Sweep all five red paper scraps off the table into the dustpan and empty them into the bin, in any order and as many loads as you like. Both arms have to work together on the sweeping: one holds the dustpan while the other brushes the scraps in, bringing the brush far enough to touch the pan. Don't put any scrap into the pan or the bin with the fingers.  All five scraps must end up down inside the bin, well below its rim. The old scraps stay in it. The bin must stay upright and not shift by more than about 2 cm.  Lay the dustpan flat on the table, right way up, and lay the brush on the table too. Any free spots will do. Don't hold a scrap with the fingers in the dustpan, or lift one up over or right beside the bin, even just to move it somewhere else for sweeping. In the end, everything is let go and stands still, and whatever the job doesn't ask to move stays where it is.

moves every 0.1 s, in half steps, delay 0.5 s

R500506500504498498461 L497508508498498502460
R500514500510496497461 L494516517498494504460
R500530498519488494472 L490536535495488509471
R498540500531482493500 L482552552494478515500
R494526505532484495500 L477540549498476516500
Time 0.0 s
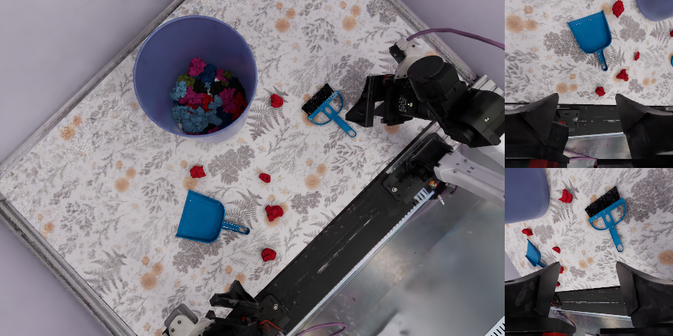C588 R558704287446579531584549521086 L482694187464575555558472576088

R493526511538484494500 L472538555502468520500
R492526517542484493500 L471534562507462523500
R494528515540484494500 L474530557509466523500
R496528517542484493500 L480538560507466525500
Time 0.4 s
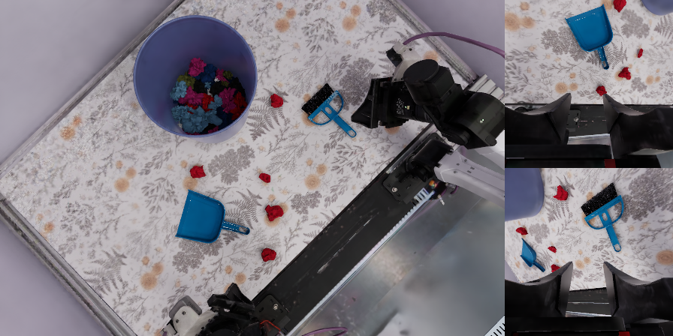C588 R559708285448580530585547524048 L483698189465577552560476576049

R492526521546484495500 L478544561509462527500
R492522519542486495500 L480538553509466525500
R492526517544486495500 L484540554511466527500
R492522521544486495500 L482540554511466529500
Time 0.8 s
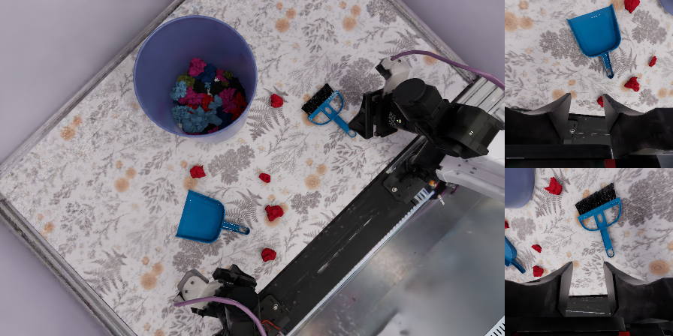C588 R559715284448578535584538538048 L483707197456578544556486582049

R492520519542486497500 L483538550511468529500
R492514519538488498500 L487538544509472527500
R490506519536492500500 L484526536513474525500
R490504517532492500500 L483518532513478523500
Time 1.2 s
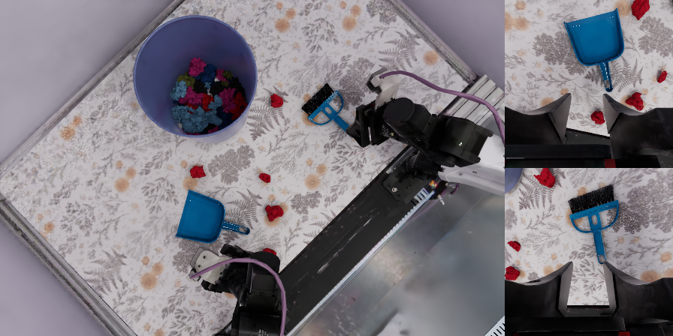C588 R559722283449575541581527551048 L483717205445576535548495587049

R492502517528494501500 L483512528512482521500
R494498517524496501500 L485504526510484519500
R492494515520498502500 L486496524510488517500
R491494513518498502500 L488492523510490517500
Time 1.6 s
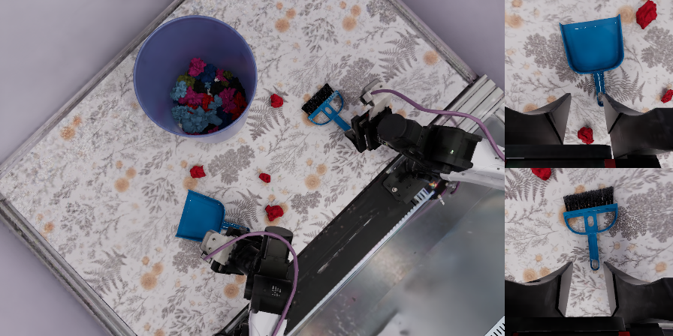C588 R560729283448571547577516562048 L484725211434571527538500592049

R493494513518498502500 L489488525512492515500
R495496511516498502500 L489488525512492515500
R495496509516498502500 L488490523510492515500
R495494509514498502500 L488486521508494515500
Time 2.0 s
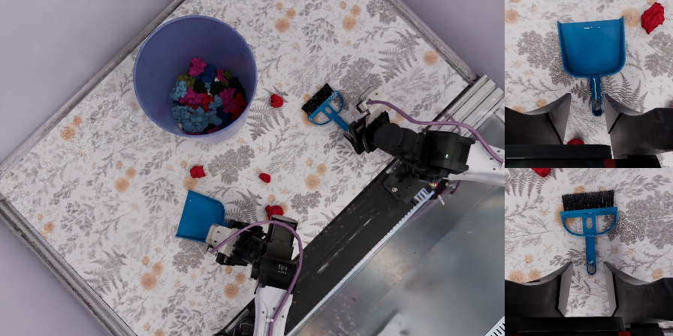C588 R560732283447567551574508566048 L483731214429567522532502595049

R493490511512500503500 L490480519507494513500
R495488511510500503500 L490476515507496511500
R495486511511502505500 L489474513507496511500
R495486509509500505500 L487476507505498511500
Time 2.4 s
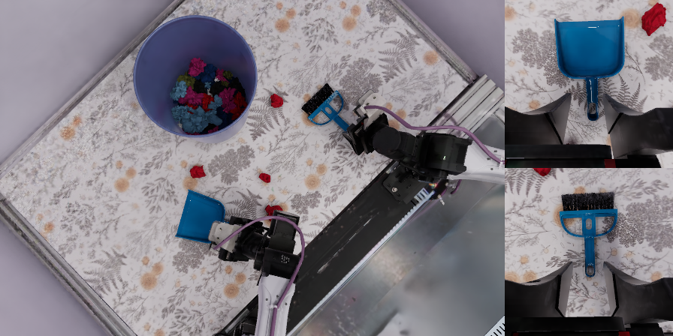C588 R559733283447566553573504568048 L483734216426565521529502596049

R495488509508502503500 L487478507505498511500
R495490507506500503500 L489480505503498512500
R496494504 L492486501501500508500
R498494504 L494492497
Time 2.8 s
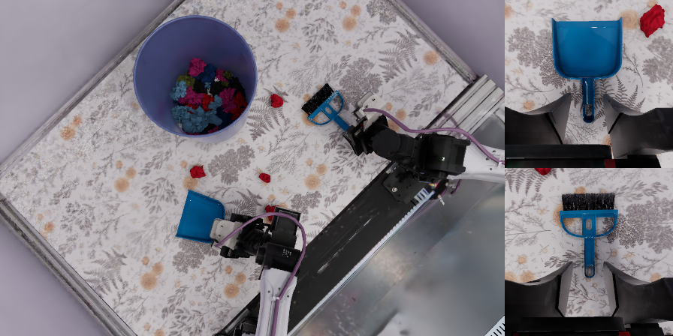C588 R559733284446565554572503569048 L484735217425564520527501596049

L495498494
L497500494
L500502496
hold
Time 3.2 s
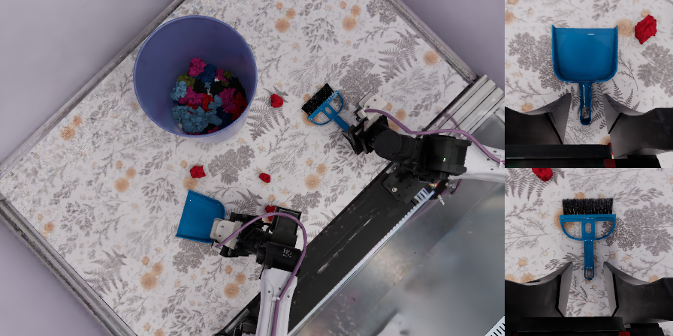C588 R559732284445562556573502569048 L483732219423560521526499597049

hold
hold
hold
hold
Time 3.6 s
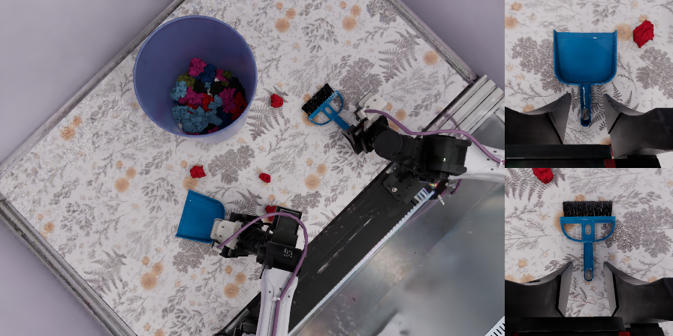C588 R559732285445561557572501569048 L482731219422559521526500597049

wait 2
R496508500 L494516485496500500500
R492514505 L489532473490498501500
R490538505 L487556473492498501500
R489556505 L490572483
R490558501 L493570495
R486542500 L496560502
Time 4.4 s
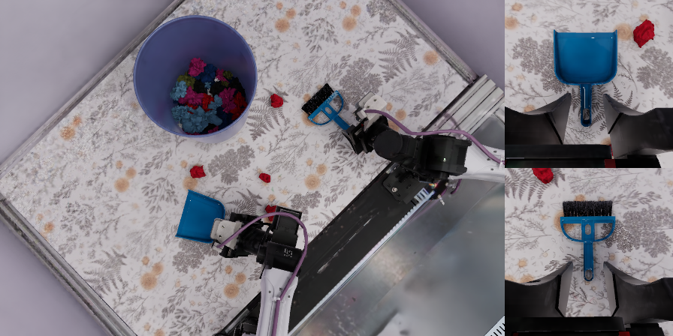C588 R559732285445561557572501569048 L482731219422559521526500596049

R478512502501498510488 L502556496497498494487
R480502502501498510488 L507558489493498489487
R486500500501498506460 L512550497494498485460
R492500499500498504463 L516540500494498483462
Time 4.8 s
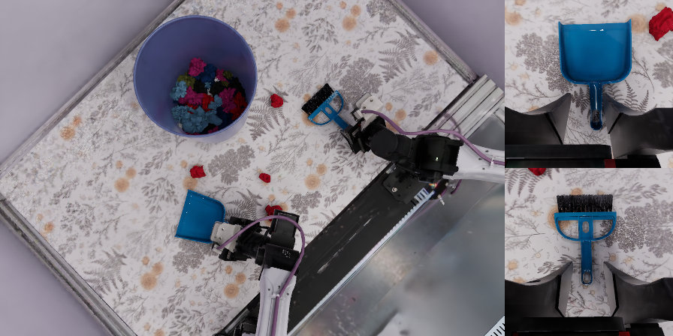C588 R559739285447563557573500569048 L481737215420557519527504596049

R496476498498498502473 L515514494490498483472
R496450496498498500483 L515490488488498481482
R498424496498498498483 L509450493491498487500
R496400496498498500483 L507424493495498489500
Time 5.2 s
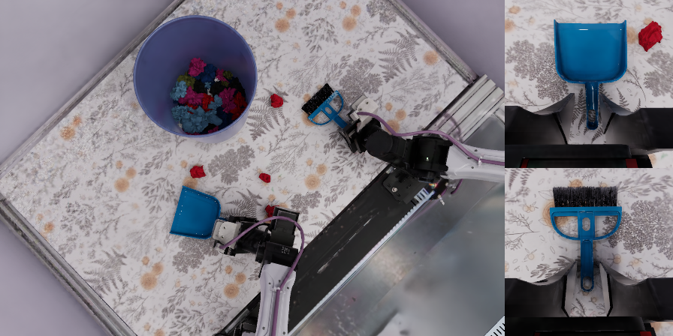C588 R558743286445561557573501569032 L479737219417551523526499596033

R498424496 L502434496499498492500
R508462495497498494490 L499460494
R513494494497498490490 L499488488496498496498
R510498497497498492490 L499500492494498497498
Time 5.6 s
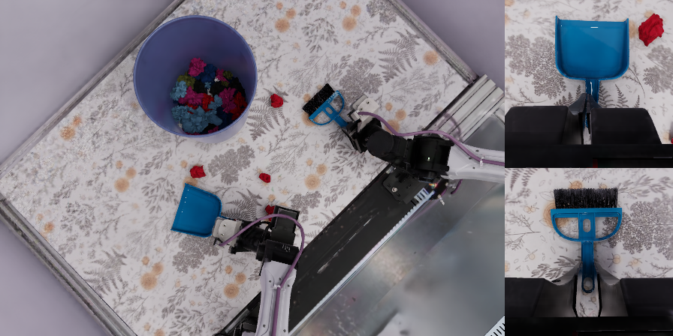C588 R558741286445561557572501569018 L481738219420556522527500596002

R502492498
R498488498
R494484499
R492484499 L500498504
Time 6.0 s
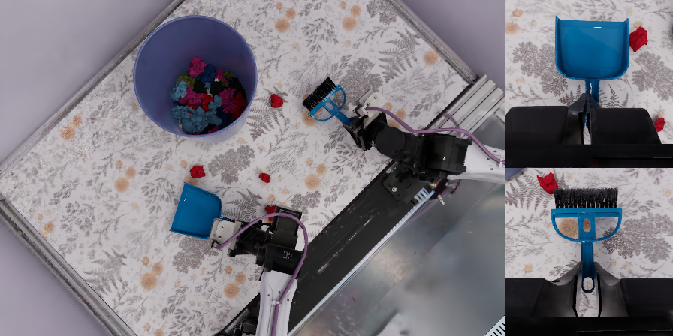C588 R557730286443559557572503569018 L481729219421557522527499596002

R494490501
hold
hold
hold
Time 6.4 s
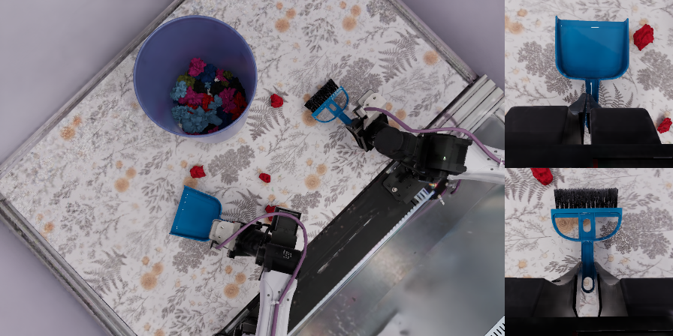C588 R558730285445562556572501570018 L481729218422558521526501596002

hold
L500514500502500500499
L500526500
L500530500504500500499
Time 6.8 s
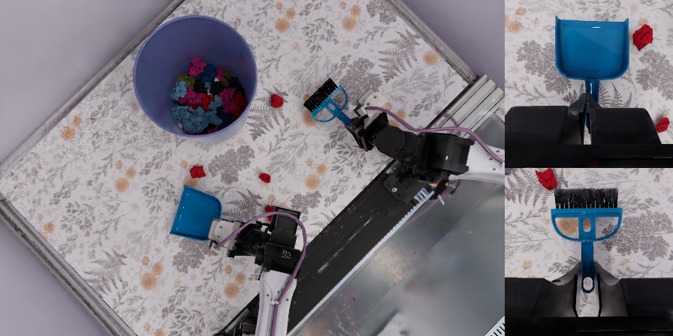C588 R557729285444561556572502570018 L481729218422559520526501597002

L500538498
L499542494
L499540494502500502499
L499536494
L499534494
L500532496
L499530494
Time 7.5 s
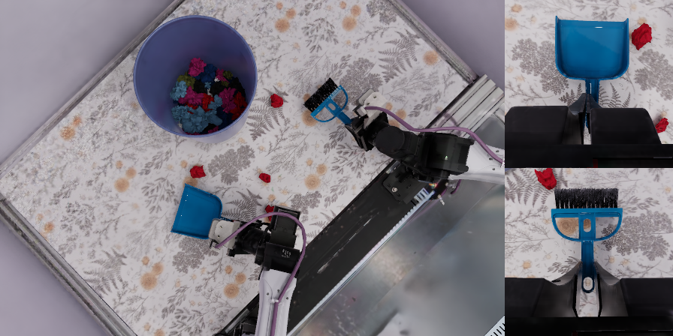C588 R557729286444561556572502570018 L481731219422559522526499597002

L499526494
L497524494
L499520494
L497518490
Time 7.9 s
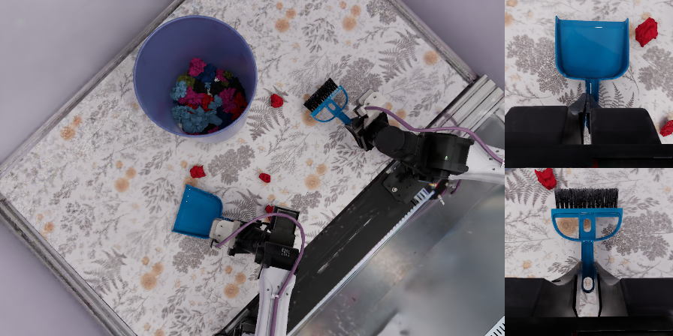C588 R557729286444561556572502570018 L481734219422559522526499597002

L497516490
L497516490
L497516490
L497512490
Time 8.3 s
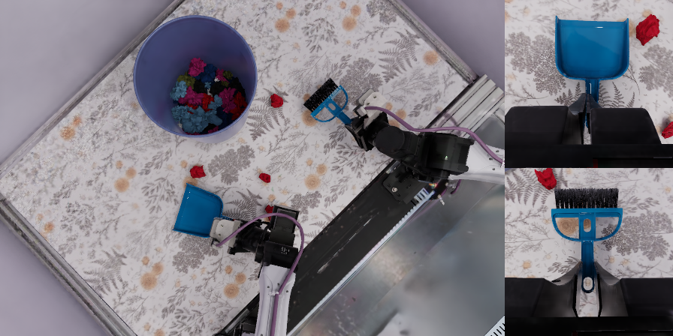C588 R557729286444561556572502570018 L482736220422559522526498597002

L500506496
hold
hold
hold
